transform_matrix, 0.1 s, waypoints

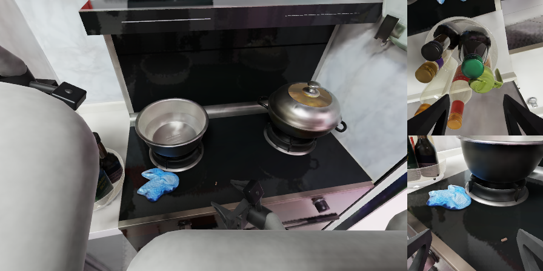R 346 -9 105, 65 74 -17, 75 -66 0, 89. L 376 387 331, 0 0 -100, -100 8 0, 55. Base. Camera 62 60 636, 70 -1 -72, 0 -100 2
right matrix: 0.114 0.751 0.651 0.346 0.131 -0.661 0.739 -0.009 0.985 0.002 -0.174 0.105; gripper: 0.089
left matrix: -0.085 -0.996 0.002 0.376 -0.996 0.085 0.000 0.387 0.000 -0.002 -1.000 0.331; gripper: 0.055
base: 0.000 0.000 0.000

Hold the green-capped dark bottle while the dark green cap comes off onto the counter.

right matrix: 0.120 0.749 0.652 0.346 0.130 -0.663 0.737 -0.009 0.984 -0.004 -0.177 0.105
left matrix: -0.076 -0.997 0.015 0.376 -0.997 0.076 0.001 0.386 -0.002 -0.015 -1.000 0.331
base: 0.007 0.002 -0.003
